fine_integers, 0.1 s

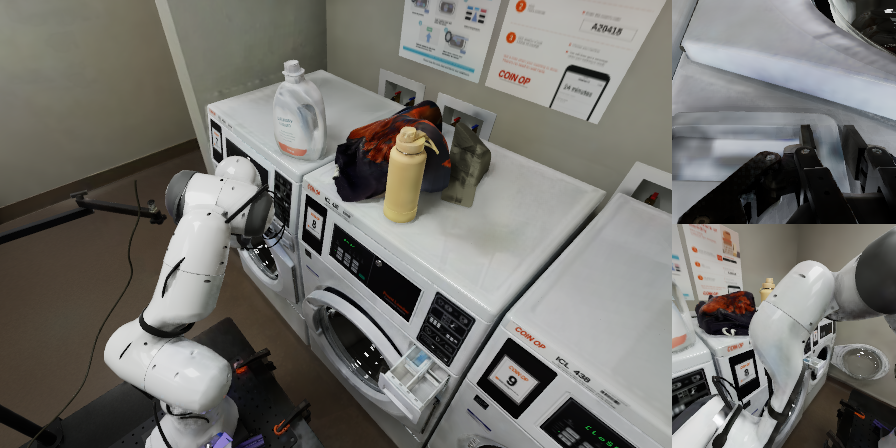R 505 474 -323, 54 -1 -84, 0 100 0, 22. Camera 40 -434 663, 48 54 -69, 75 -66 0
50530,47420,-32271,44,25666,-73,2204

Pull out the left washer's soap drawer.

48125,47606,-32273,43,25671,-63,0
